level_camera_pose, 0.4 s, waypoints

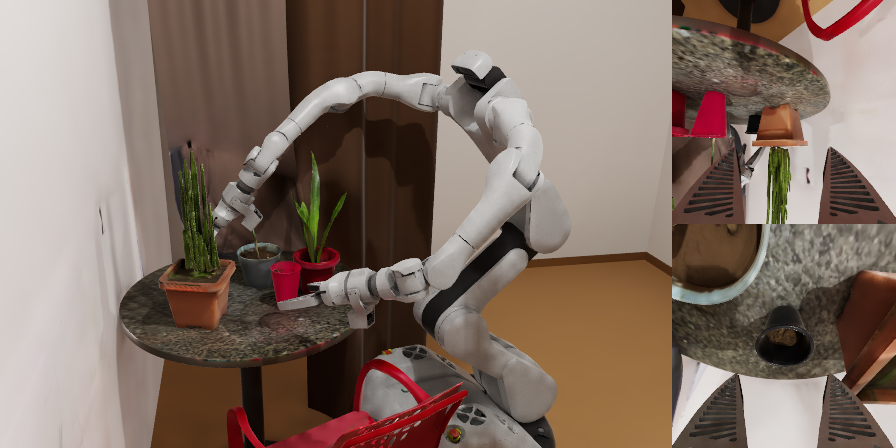R -411 747 1829, -59 81 4, -6 0 -100, 111. L -97 724 1455, -78 36 51, -55 0 -84, 112. Camera 895, 0 34 94, 100 0 0
R397687707441581504494500400111 L476681614422536551445500416112

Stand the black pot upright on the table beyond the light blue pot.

R397683707441581504493500400112
